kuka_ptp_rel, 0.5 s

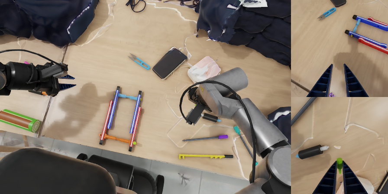R joints -69 -66 79 -85 94 -66 -34, 407 -289 64, -1 0 -100, 32 95 0, 11. L joints -8 75 -20 -115 -88 -45 -48, 347 223 122, 32 -56 -77, -87 -49 0, 24. Camera 189 -120 911, 21 6 -98, 26 -97 0

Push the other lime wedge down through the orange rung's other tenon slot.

R: PTP_REL {A1 -4.46, A2 1.17, A3 0.92, A4 -9.73, A5 1.64, A6 -3.88, A7 24.71}
R: GRIP(0.0)
L: GRIP(24.7)
